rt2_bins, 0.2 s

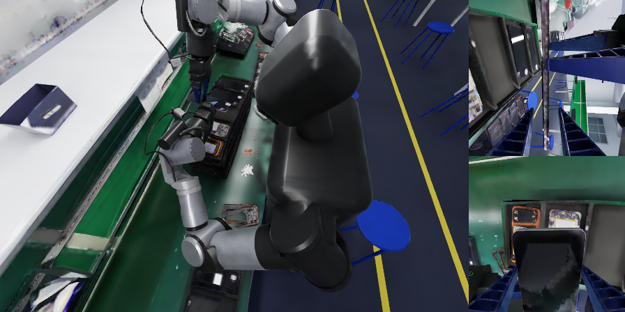R 384 -242 395, 14 25 -96, 0 -97 -25, 74. L 322 -213 382, 0 -97 -26, -14 -26 96, 32. Camera 127 285 884, 12 -50 -86, -97 -23 0

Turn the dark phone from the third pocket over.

0 128 128 128 128 128 128 172 128 128 128 127 127 128 255
